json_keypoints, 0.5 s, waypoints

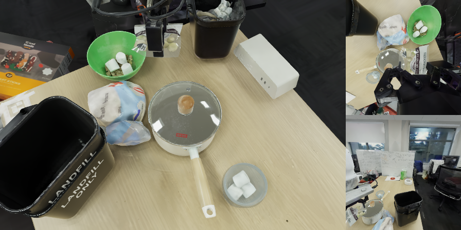R 455 -140 192, 2 2 -100, -94 35 -2, 83. Camera 848 -225 632, -43 12 -89, 27 96 0
{"arm": {"points": [451.7, -141.5, 312.4, 503.0, -157.6, 193.4, 406.4, -121.8, 191.6]}}

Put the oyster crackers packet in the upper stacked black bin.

{"arm": {"points": [510.3, -220.5, 397.1, 552.6, -249.7, 277.1, 467.0, -192.6, 277.1]}}
